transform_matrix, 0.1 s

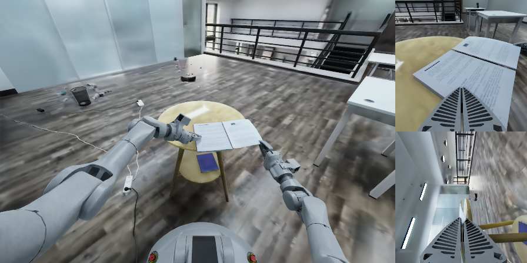R 553 -316 27, 99 11 -1, -1 -1 -100, 3. L 594 17 28, 54 -63 -57, -76 -64 -1, 0. Base. Camera -112 26 584, 81 0 -59, 1 -100 0
right matrix: 0.110 -0.006 0.994 0.553 -0.994 -0.013 0.110 -0.316 0.012 -1.000 -0.007 0.027; gripper: 0.003
left matrix: 0.359 -0.765 0.535 0.594 -0.441 -0.644 -0.625 0.017 0.823 -0.011 -0.568 0.028; gripper: 0.000
base: 0.000 0.000 0.000

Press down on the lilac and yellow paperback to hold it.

right matrix: 0.113 -0.004 0.994 0.555 -0.994 0.013 0.113 -0.315 -0.013 -1.000 -0.003 0.024; gripper: 0.001
left matrix: 0.368 -0.763 0.531 0.592 -0.442 -0.646 -0.622 0.020 0.818 -0.006 -0.575 0.023
